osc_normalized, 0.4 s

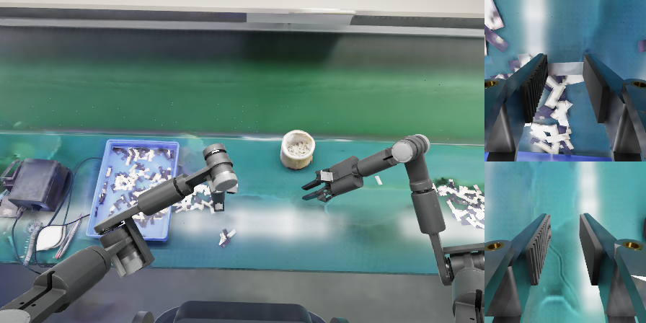R 481 -193 94, 0 57 -82, 100 0 0, 25. L 459 79 39, 0 1 -100, -100 -9 0, 32. Camera 20 2 1193, 45 1 -89, 3 -100 1

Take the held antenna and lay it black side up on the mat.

[0.008, 0.132, 0.033, 0.171, -0.010, 0.005, 0.35, 0.011, -0.030, 0.098, -0.253, 0.019, 0.275, 1.00]
